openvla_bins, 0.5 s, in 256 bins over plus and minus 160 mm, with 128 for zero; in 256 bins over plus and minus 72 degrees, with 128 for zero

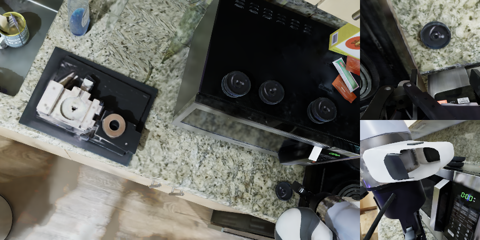R 367 215 967, -2 -6 100, -81 -59 -5, 72. Camera 1006, 24 -21 -95

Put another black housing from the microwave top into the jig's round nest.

130 99 25 133 126 116 209
